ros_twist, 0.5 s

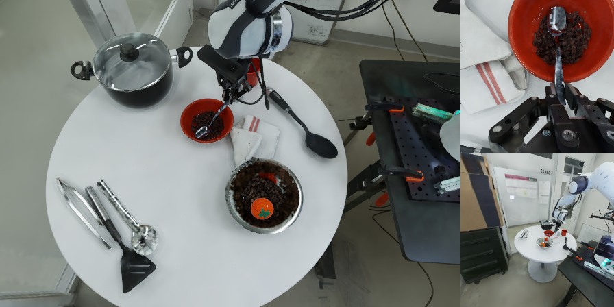R 602 -177 75, 17 21 -96, 76 -65 0, 15. Camera 573 337 718, 2 -45 -89, -100 -5 0

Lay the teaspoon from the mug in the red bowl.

twist: {linear: {x: 0.000, y: -0.001, z: 0.002}, angular: {x: 0.00, y: -0.01, z: 0.01}}
gripper: {position: 0.040}
